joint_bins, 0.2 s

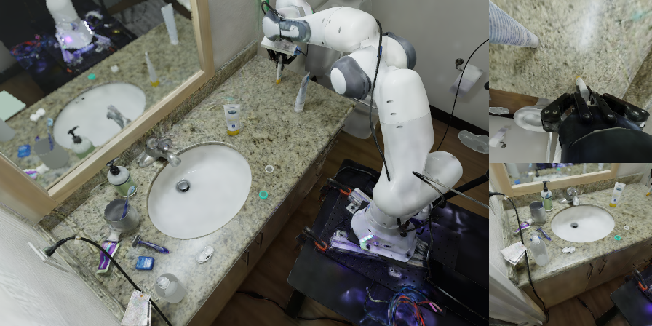R joints -30 43 -9 -72 6 116 45, 602 -442 95, 0 0 -100, 100 8 0, 21. Camera 209 555 974, 27 -46 -85, -87 -50 0

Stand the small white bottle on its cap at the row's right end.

128 127 128 127 128 129 128 151
